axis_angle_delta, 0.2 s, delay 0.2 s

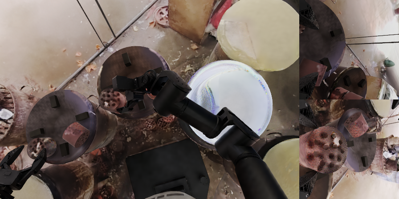R 478 92 138, 11 76 -64, 99 -14 0, 92. L 374 447 204, 75 -31 -59, -38 -93 0, 92. Camera 275 -87 857, 21 4 -98, -28 -95 -10

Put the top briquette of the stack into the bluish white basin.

right position: 0.1 0.0 0.2; rotation: 0.05 -0.99 -0.10 0.2; gripper: 5.1
